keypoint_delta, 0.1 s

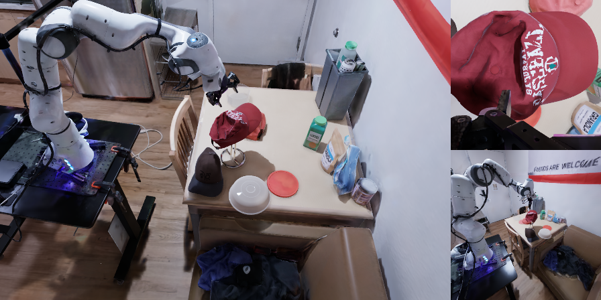R 20 836 977, 31 92 22, 74 -38 56, 88. Camera 1253, 1 77 64, 100 -1 0

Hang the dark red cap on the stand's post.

R501501498492500492503503495
